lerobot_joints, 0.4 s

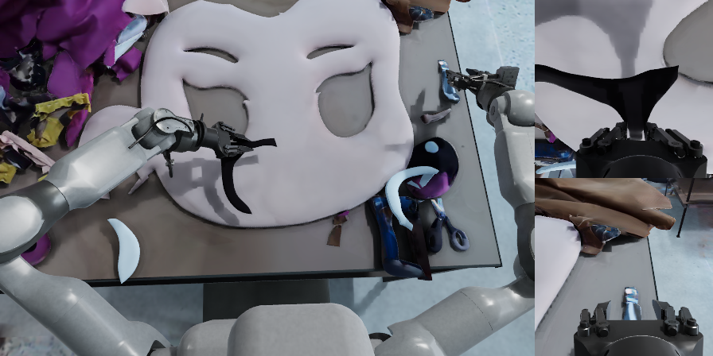R joints 44 28 -94 53 99 -28 -14, 747 -582 77, 76 2 -64, 2 -100 0, 61. L joints 116 54 -67 -93 92 -5 -38, 525 30 93, 12 -70 -71, 99 17 -1, 23. Camera 120 -5 1076, 30 -1 -95, -3 -100 0
{"right_j1.pos": 44.5, "right_j2.pos": 27.7, "right_j3.pos": -93.5, "right_j4.pos": 53.2, "right_j5.pos": 98.5, "right_j6.pos": -27.9, "right_j7.pos": -13.6, "right_grip.pos": 68, "left_j1.pos": 115.6, "left_j2.pos": 53.8, "left_j3.pos": -66.7, "left_j4.pos": -93.2, "left_j5.pos": 91.7, "left_j6.pos": -5.0, "left_j7.pos": -38.4, "left_grip.pos": 26}

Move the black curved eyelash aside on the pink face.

{"right_j1.pos": 44.5, "right_j2.pos": 27.7, "right_j3.pos": -93.5, "right_j4.pos": 53.2, "right_j5.pos": 98.5, "right_j6.pos": -27.9, "right_j7.pos": -13.6, "right_grip.pos": 69, "left_j1.pos": 125.8, "left_j2.pos": 65.1, "left_j3.pos": -70.2, "left_j4.pos": -74.8, "left_j5.pos": 96.7, "left_j6.pos": 5.1, "left_j7.pos": -54.7, "left_grip.pos": 0}
